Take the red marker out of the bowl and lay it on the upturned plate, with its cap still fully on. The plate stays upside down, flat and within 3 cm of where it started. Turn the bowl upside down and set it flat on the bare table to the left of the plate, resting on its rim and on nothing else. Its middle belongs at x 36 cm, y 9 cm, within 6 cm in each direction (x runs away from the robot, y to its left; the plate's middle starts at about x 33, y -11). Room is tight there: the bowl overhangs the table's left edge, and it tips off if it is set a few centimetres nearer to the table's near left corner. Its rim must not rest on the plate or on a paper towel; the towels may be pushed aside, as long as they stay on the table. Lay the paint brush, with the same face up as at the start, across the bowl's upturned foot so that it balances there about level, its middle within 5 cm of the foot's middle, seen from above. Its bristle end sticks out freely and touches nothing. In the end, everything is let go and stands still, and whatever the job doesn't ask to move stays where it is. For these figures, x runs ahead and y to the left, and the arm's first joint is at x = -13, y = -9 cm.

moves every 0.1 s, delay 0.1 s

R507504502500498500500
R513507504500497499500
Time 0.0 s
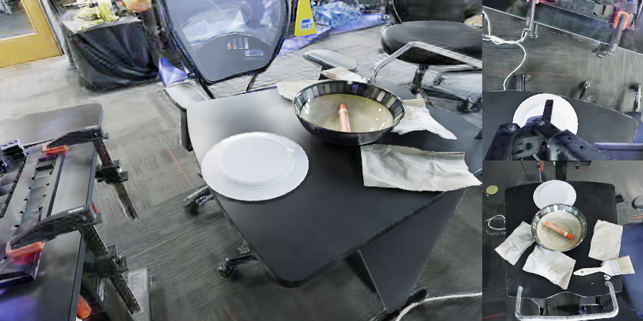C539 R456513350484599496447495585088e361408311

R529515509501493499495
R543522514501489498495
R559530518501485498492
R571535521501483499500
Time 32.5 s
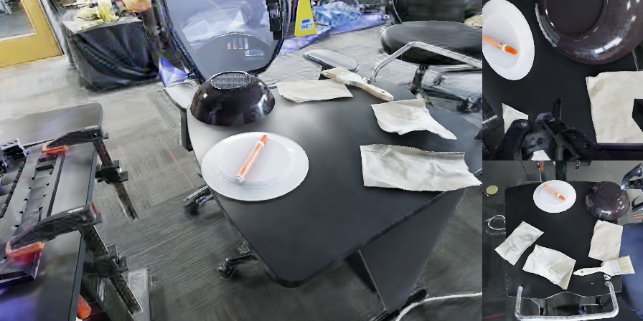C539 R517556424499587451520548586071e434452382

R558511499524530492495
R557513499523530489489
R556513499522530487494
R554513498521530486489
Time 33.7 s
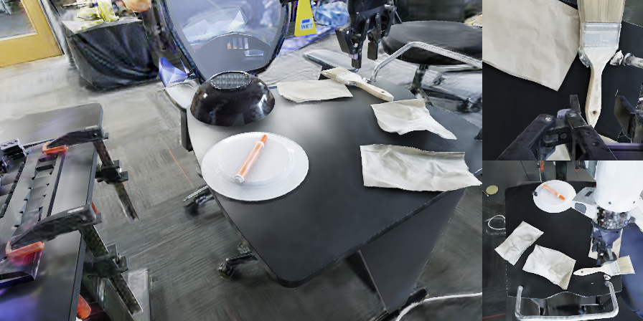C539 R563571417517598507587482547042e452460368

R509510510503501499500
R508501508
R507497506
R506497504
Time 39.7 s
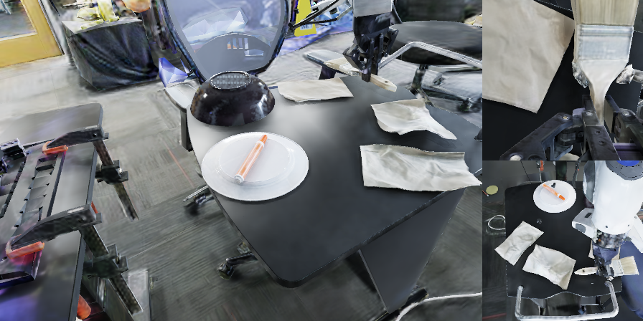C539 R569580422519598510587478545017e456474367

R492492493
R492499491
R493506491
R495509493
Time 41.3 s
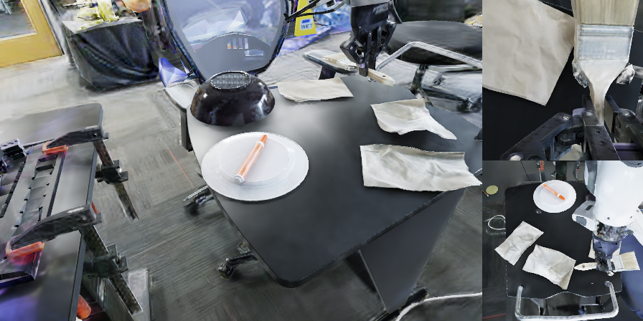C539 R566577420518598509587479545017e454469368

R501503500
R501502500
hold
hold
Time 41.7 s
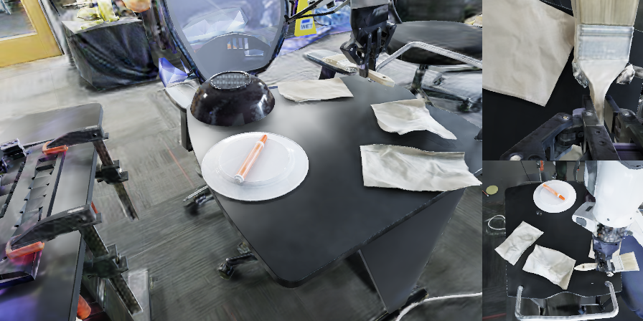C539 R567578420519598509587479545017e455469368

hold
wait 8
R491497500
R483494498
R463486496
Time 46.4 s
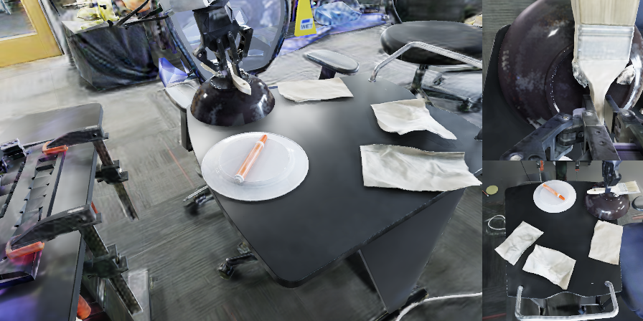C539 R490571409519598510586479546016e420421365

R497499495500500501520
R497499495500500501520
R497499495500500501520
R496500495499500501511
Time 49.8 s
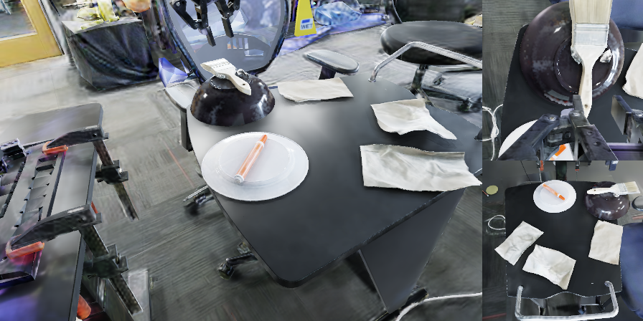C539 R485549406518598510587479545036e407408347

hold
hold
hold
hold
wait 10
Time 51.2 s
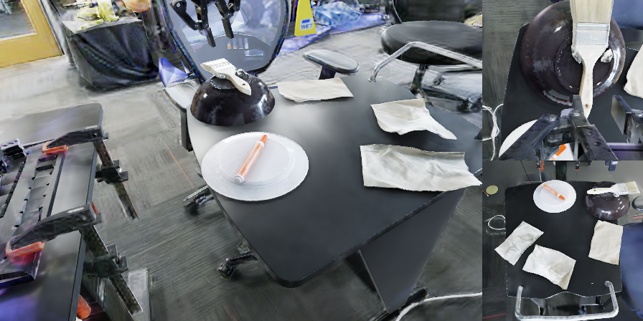C539 R485549406518598509587479545036e407409348

hold
hold
hold
hold
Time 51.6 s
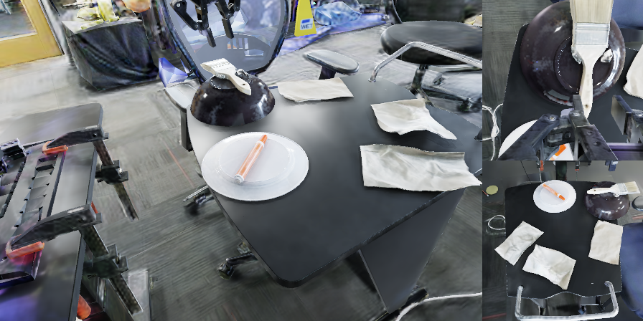C539 R485549406518598509587479545036e407409348

done
